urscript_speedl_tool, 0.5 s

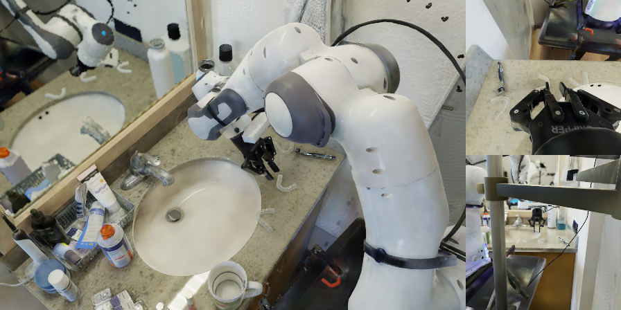R 115 871 650, 59 72 -37, -55 2 -84, 32. Camera 942, 0 77 64, 100 0 0

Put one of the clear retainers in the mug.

speedl(in_tool([-0.007, -0.013, 0.008, 0.00, 0.01, 0.00]), a=5)
rq_move(161)
